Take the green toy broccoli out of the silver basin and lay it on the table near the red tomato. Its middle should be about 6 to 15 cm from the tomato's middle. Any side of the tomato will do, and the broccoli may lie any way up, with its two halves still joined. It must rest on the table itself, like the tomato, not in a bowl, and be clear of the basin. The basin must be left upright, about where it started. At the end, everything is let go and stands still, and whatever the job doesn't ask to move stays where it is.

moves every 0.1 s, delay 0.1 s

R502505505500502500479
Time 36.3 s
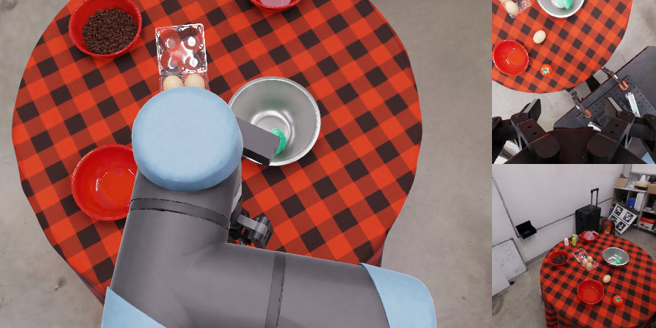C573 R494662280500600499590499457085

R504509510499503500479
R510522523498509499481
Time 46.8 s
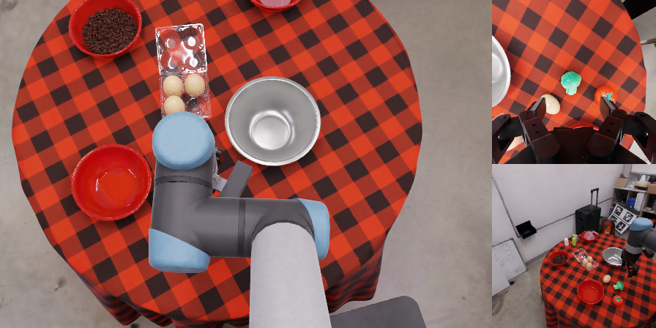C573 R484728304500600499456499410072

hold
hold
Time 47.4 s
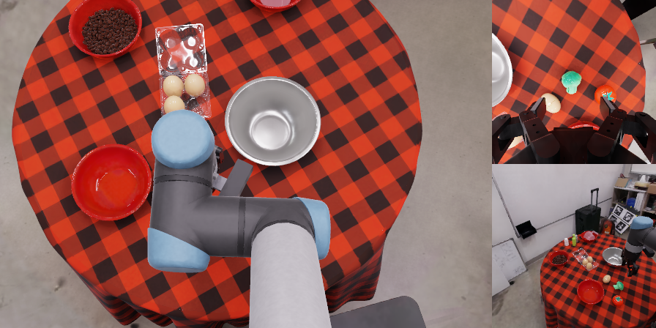C573 R484728304500600499456499410072

hold
hold
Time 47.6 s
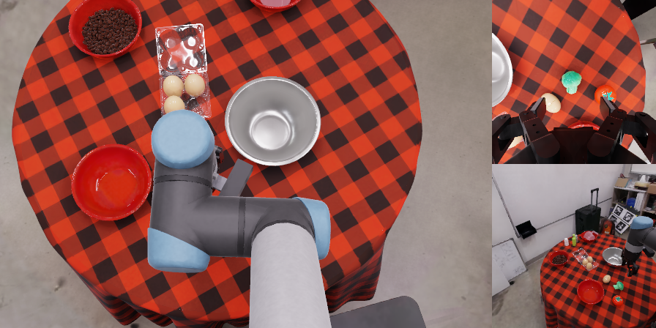C573 R484728304500600499456500410072

hold
hold
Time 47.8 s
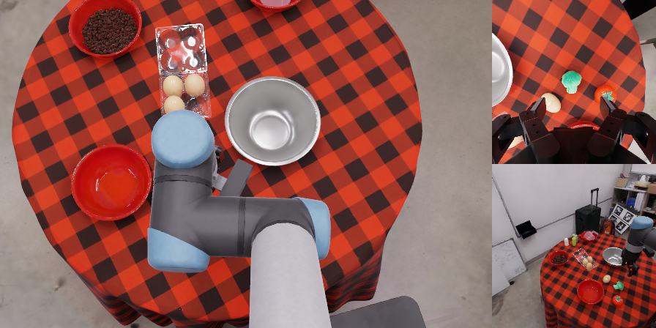C573 R484728304500600500456500410072

hold
hold
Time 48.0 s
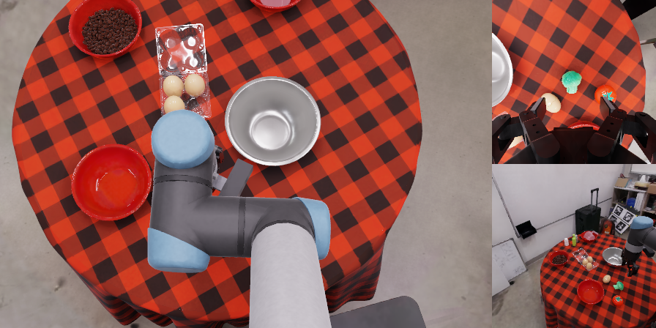C573 R484728304500600500456500410072

done
